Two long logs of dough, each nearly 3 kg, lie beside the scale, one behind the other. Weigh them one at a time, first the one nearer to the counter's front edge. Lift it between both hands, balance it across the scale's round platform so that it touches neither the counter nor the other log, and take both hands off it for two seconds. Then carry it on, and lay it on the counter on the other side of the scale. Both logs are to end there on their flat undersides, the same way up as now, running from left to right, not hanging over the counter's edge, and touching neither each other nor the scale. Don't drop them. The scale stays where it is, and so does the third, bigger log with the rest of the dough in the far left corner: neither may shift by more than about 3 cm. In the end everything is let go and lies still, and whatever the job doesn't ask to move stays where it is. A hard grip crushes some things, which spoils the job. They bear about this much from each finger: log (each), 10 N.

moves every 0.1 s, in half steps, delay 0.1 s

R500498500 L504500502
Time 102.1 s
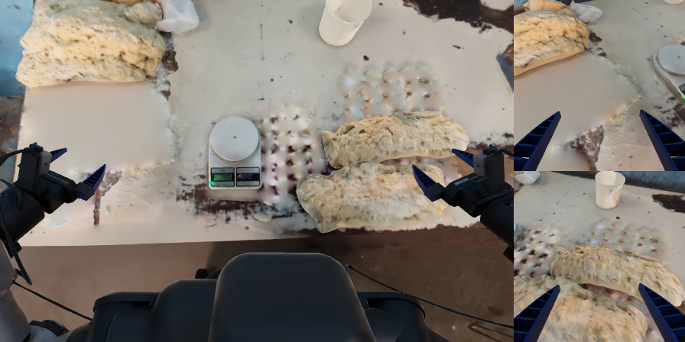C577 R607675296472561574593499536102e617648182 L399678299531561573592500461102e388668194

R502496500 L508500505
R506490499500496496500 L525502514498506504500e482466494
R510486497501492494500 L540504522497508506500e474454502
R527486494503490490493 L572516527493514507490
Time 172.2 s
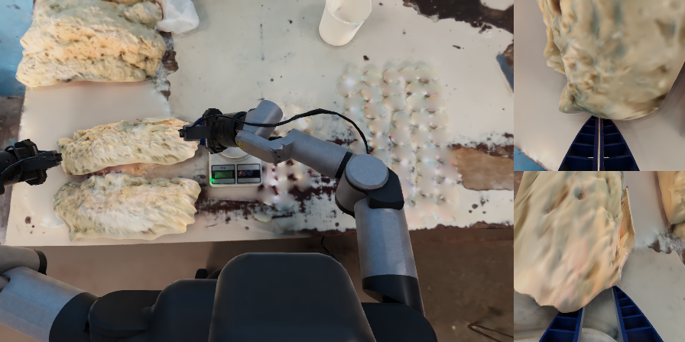C577 R455722331434571524494464593032e554653277 L354725314523588542525536410002e384648239

hold
hold
R502496500 L500496502
R504494498 L498494500
R513484495 L495482493
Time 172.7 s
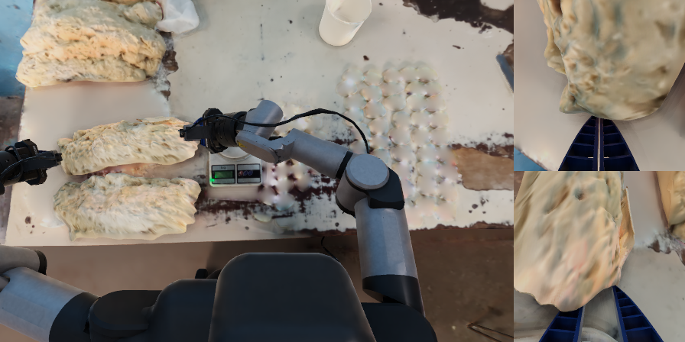C577 R456722331434571524494464593032e556652277 L354724314523588542525536410002e383647238

R521476492 L491470487
R529460489 L488452479500500500506
R536448485 L485444470498500502506
R538436481500500500530 L487432467498500502540
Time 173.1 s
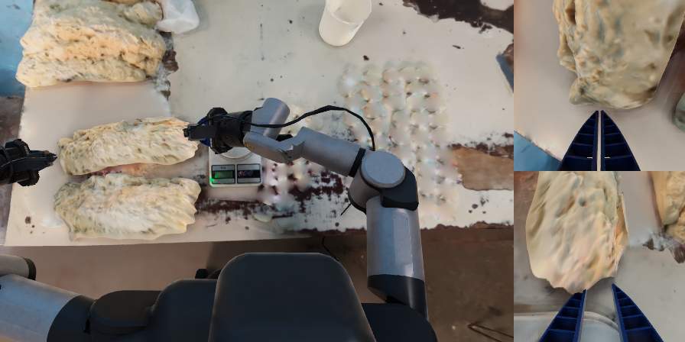C577 R462712328433571523495464593038e564647278 L352713310523587543525537411012e380640232

R538430479500500500530 L493426467500500502540
R532428481502498498540 L499428468498500502540
R528428483502500498538 L503432468498500502540
R520438484500500500531 L504444474498500502540
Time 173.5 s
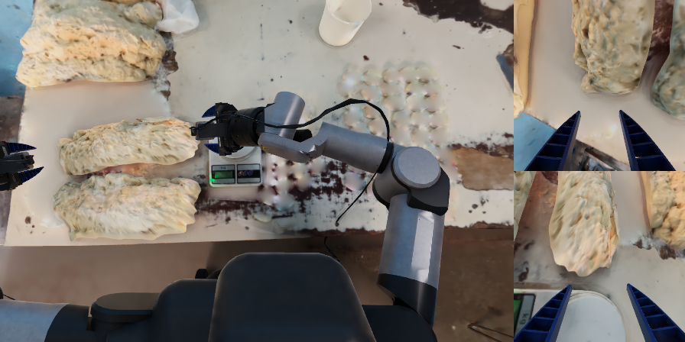C577 R468698324434571523495464593093e573639278 L353697305524587543525538411074e379628225

R515450487500500500514 L502458478496500502536
R511470493 L502476484498500502520
R506482497 L499486490500500502508
R504494498 L497500490
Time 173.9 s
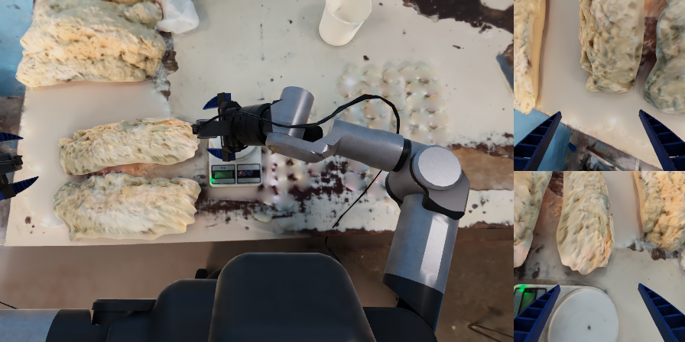C577 R470692323434571523494464593101e576636277 L354692303523587543525538411101e379620223

L497502494
hold
hold
hold
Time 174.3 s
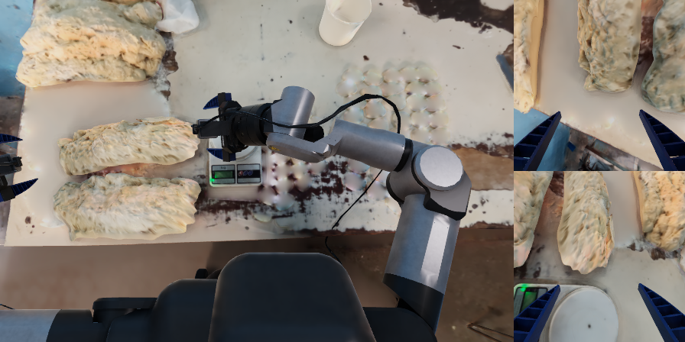C577 R470692323434571523495464593101e576635277 L354692302523587543525537411101e379618223

hold
hold
hold
hold
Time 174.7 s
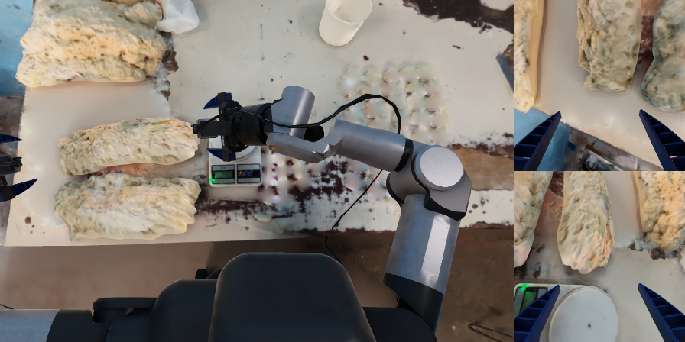C577 R470692323434571524495464593101e576635277 L354692302523587543525537411101e379618223

hold
hold
hold
hold
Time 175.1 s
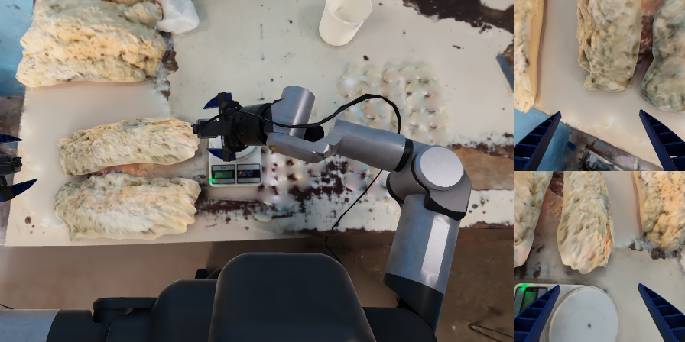C577 R470692323434571524495464593101e576635277 L354692302523587543525537411101e379618223

hold
hold
hold
hold
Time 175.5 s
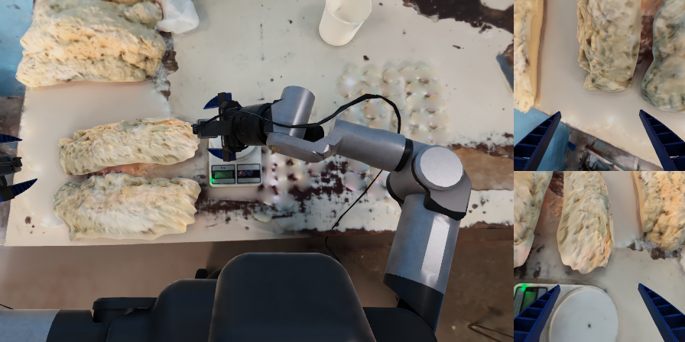C577 R470692323434571524495464593101e576635277 L354692302523587543525537411101e379618223

done
